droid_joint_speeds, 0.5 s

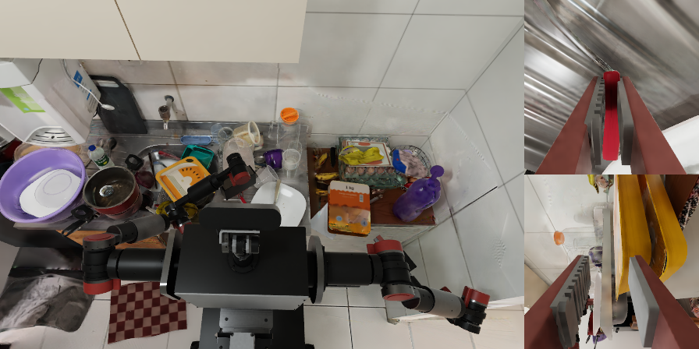R joints 83 -31 -143 -49 35 -81 114, 212 -526 87, 85 52 -1, -1 1 -100, 24. L joints -123 -112 147 -82 -18 116 -102, 373 57 154, 0 -1 -100, 57 -82 1, 7. Camera -166 -41 1321, 48 0 -88, 2 -100 1

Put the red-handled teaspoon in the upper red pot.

[0.00, 0.00, 0.00, 0.00, 0.00, 0.00, 0.00, 0.67, -0.17, 0.39, -0.16, -0.58, -0.64, 0.18, 0.23, 1.00]
